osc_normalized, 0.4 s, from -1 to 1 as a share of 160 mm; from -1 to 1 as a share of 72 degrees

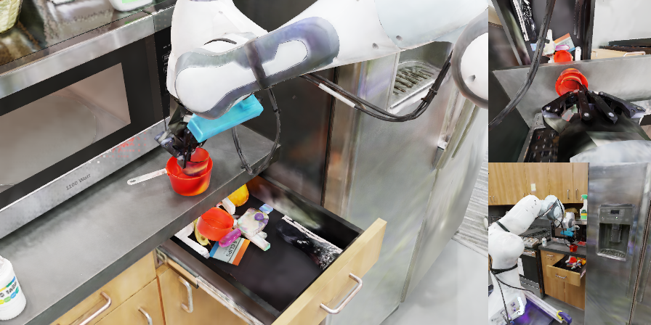R 784 162 79, 15 8 -99, -3 100 7, 6. Camera 101 603 720, 59 -51 -63, -66 -75 0

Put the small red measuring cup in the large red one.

[-0.001, -0.001, -0.062, 0.000, 0.000, 0.000, 0.99]
